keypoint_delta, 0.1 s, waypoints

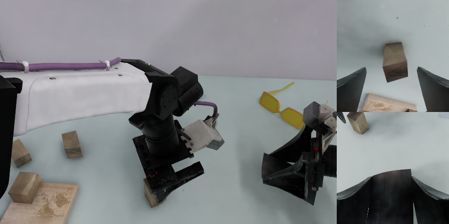R 214 468 361, -89 26 38, 39 1 92, 61. L -20 502 356, 18 98 8, 35 1 -94, 84. Camera 565, 1 67 75, 100 -1 0

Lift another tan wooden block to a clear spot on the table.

R500500501506500513491500481 L496500502465501475500504494
